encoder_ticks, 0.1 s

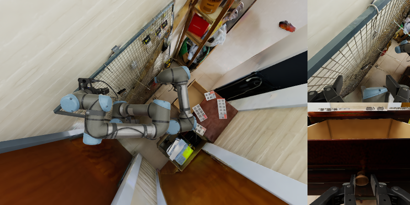R joints -78 -165 -88 -74 57 162, 429 -426 95, -61 -68 -42, -74 67 0, 35. L joints -3 -34 -108 -125 63 86, 259 285 811, 47 0 -88, 0 -100 0, 88. Camera 64 -77 1578, 14 0 -99, 3 -100 0
1155,166,1042,1203,2697,3886,35,2011,1657,819,625,2768,3026,88

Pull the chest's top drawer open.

1158,166,1044,1199,2699,3888,52,2011,1657,819,625,2768,3026,88
